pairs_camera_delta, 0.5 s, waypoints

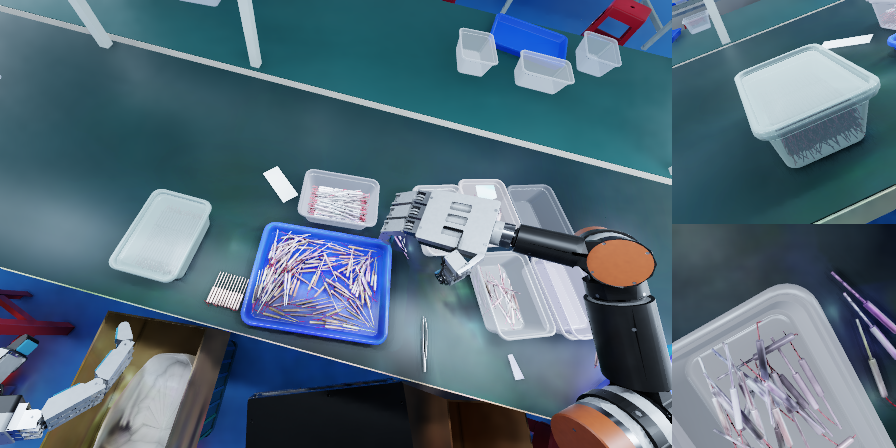R 199 70 585, 28 43 86, 47 71 -52, 105, tips -101 -45 146, -141 -170 142, -112 -186 140, -84 -204 137. L -462 196 441, -10 -70 71, 99 -3 11, 107, tips -104 45 145, -136 173 142, -106 187 141, -75 199 139. Camera 631, 10 -42 -90

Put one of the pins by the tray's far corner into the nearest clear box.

R: position x=+54 y=-15 z=+37 rotation rx=-3.5 ry=-1.9 rz=-4.9 grip=+34 thumb thumb_x=-1 thumb_y=+9 thumb_z=+3 index index_x=-19 index_y=-25 index_z=-12 middle middle_x=-18 middle_y=-26 middle_z=-11 ring ring_x=-18 ring_y=-27 ring_z=-11 | L: position x=+0 y=+0 z=+0 grip=+2 thumb thumb_x=+0 thumb_y=+1 thumb_z=+0 index index_x=+0 index_y=+0 index_z=+0 middle middle_x=+0 middle_y=+0 middle_z=+0 ring ring_x=+0 ring_y=+0 ring_z=+0
